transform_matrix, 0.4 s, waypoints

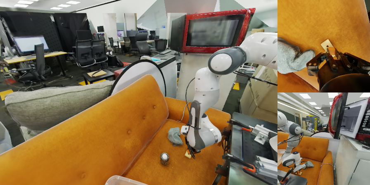R 353 -19 89, -1 1 -100, -81 59 2, 26. Camera 318 593 884, 55 -67 -49, -79 -61 -4
matrix: -0.587 -0.809 -0.014 0.353 -0.809 0.587 0.009 -0.019 0.001 0.017 -1.000 0.089; gripper: 0.026

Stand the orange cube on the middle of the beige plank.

matrix: -0.583 -0.812 -0.009 0.355 -0.812 0.584 -0.001 -0.022 0.007 0.007 -1.000 0.084; gripper: 0.048
